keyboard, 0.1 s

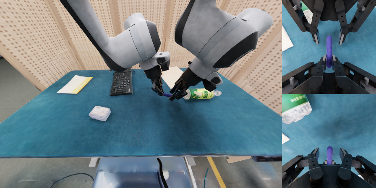R 158 305 326, -40 91 13, -32 0 -95, 51. L 102 301 344, 40 90 -14, -32 -1 -95, 13. Camera 371, -2 67 74, 100 2 0

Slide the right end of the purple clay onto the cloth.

L> x13
